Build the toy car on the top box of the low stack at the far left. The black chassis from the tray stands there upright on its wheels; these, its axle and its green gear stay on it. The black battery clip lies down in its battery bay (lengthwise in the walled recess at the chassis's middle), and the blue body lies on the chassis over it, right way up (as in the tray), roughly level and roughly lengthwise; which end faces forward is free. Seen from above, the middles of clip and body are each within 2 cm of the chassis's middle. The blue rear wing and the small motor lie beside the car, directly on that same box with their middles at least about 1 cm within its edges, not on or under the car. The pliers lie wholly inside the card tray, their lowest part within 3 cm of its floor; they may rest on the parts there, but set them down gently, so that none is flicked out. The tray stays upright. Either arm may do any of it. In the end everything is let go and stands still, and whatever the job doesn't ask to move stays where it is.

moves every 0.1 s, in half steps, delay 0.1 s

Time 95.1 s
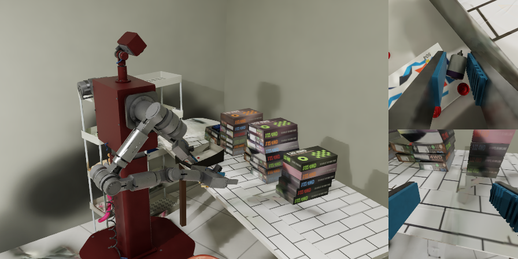C520 R543690606575537556560500420074e431656530 L507717698564577506500508400021e400680703

L500498500500500500495
L500500500500500500495
L500500500500500500506
hold
hold
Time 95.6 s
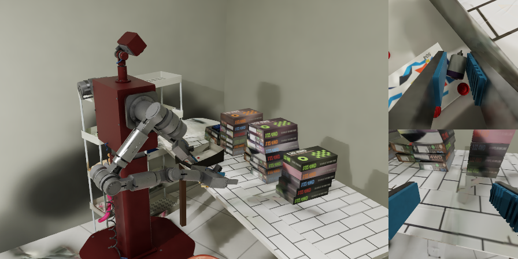C520 R543690606575537556560500420074e431656530 L507717698564577506500508400021e401680703

hold
L502488501e503498502
L502458504e518494503
L502428504e530488502
L500412503e539482501
L494422501e534482500
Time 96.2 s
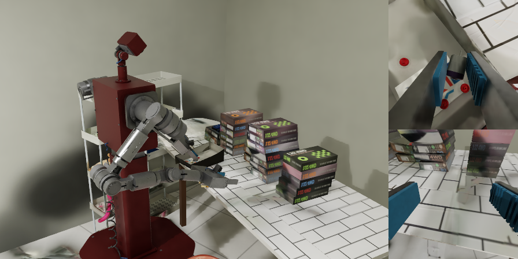C520 R543690606575537556560500420074e431656530 L506702700564577506501508400021e405678703

L496448499e523488499
L498478499e509496501
L500496500
hold
hold
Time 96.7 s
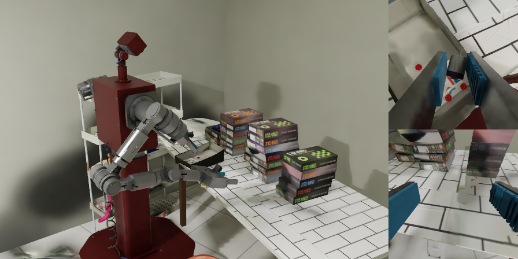C520 R543690606575537556560500420074e431656530 L506697700564577506500508400020e409676704

hold
L504500508e502498501
L513502529503494500500e508496506
L524502559507488500500e517492510
L533502588510486503500e527488514
L539502614513480502500e533484519
L540500637513476502500e537480524
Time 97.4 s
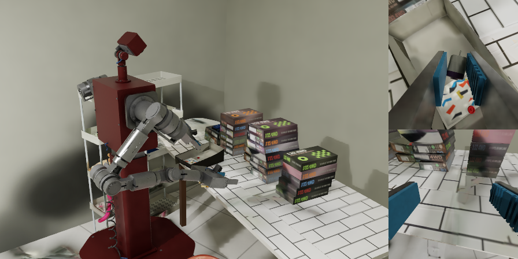C520 R543690606575537556560500420074e431656530 L513698717561577519511515402020e415673707

L537496655513474502500e543474529
L530492664512474504500e547468531
L522490671509472504500e550462533
L514488673506472505500e551456535
L503488667504472505500e551450535
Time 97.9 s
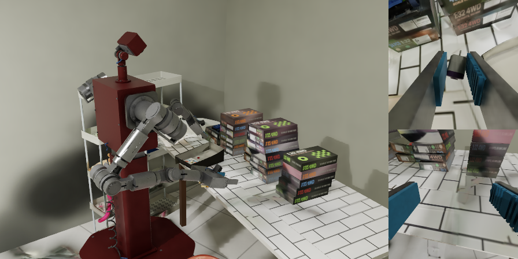C520 R543690606575537556560500420074e431656530 L520697761551576540534525409020e427664715

L495486657502474504500e549444535
L491488639498478503500e546442536
L491490619494480501500e544436534
L493494596490484500500e538434532
L497494572487490498500e534432532
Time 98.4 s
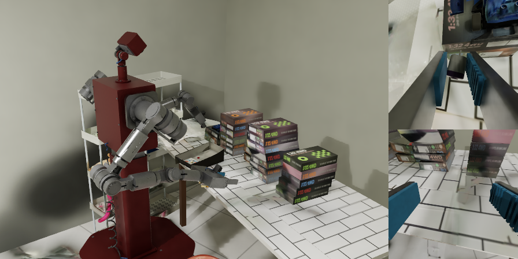C520 R543690606575537556560500420074e431656530 L519695798540579546551523417020e439647724

L507492552486494495500e530434527
L517490532486496492500e524434525
L522490514486498492500e519438521
L528488498486502492500e516442519
L531484491487504491500e511450515
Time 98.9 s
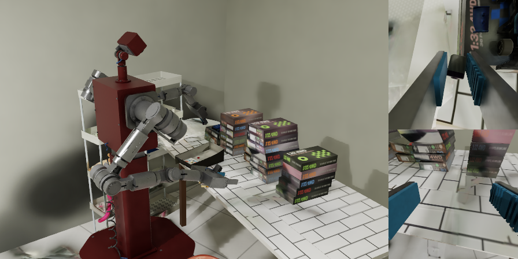C520 R543690606575537556560500420074e431656530 L524693803544582537552510415020e445632730

L532480486490504490500e507458510
L529482484491504491500e507466507
L522486486493504493500e504474505
L513490492e502486501
L505496496e500496500
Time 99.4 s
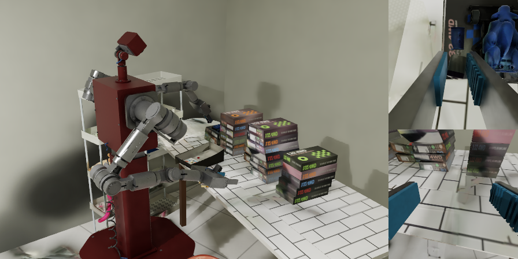C520 R543690606575537556560500420074e431656530 L530689799550581529550500413020e447624733

hold
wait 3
L500516503e496508505
L498550506e491524516
L495558506e489528515
L496530502e495514506
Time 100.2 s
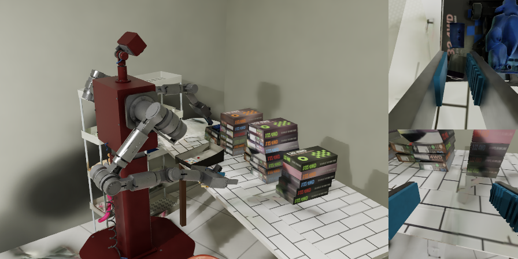C520 R543690606575537556560500420074e431656530 L530697799550582529549500413020e446625735

L500506500
hold
hold
hold
L499500502500500500514
